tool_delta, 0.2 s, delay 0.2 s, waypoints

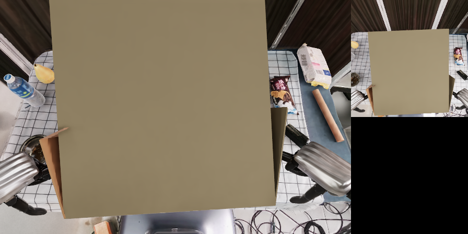R 231 525 74, -63 75 -19, -54 -25 80, 105, tips -18 63 141, -24 158 141, -27 81 82, -41 81 70, -57 80 61. L -280 522 51, 54 83 -11, 54 -24 81, 102, tips -17 61 142, -10 153 146, 9 80 89, 27 80 84, 43 78 76. Camera 882, -1 92 40, 100 2 0

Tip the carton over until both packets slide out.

R515487515503503497501i500501500 L487485511504497501501i500501500
